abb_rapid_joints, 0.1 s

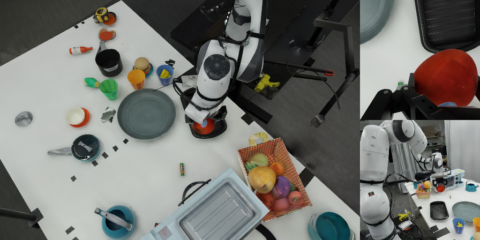R joints 7 20 13 -116 -10 136 -20, 562 189 170, 0 -4 -100, -72 69 -3, 74. Camera 968 416 1081, -35 -29 -89, -63 77 0
MoveAbsJ [6.7,20.4,12.9,-116.4,-9.9,136.3,-19.7], vmax, fine, tool0;
g_MoveTo 74.1;

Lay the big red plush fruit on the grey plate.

MoveAbsJ [-0.2,24.7,12.0,-115.6,-8.2,140.6,-34.2], vmax, fine, tool0;
g_MoveTo 33.9;
